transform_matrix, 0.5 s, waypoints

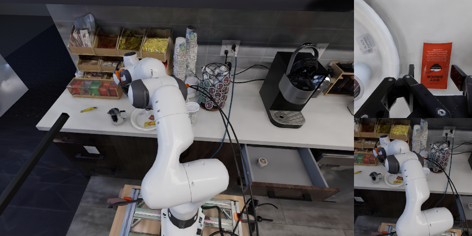R 670 369 29, -2 -1 -100, 81 59 -2, 60. Camera -204 2 852, 67 8 -74, 12 -99 0
matrix: -0.590 0.807 -0.023 0.670 0.807 0.590 -0.008 0.369 0.007 -0.023 -1.000 0.029; gripper: 0.060

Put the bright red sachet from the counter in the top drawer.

matrix: -0.588 0.809 -0.001 0.679 0.809 0.588 -0.002 0.372 -0.001 -0.002 -1.000 0.009; gripper: 0.059
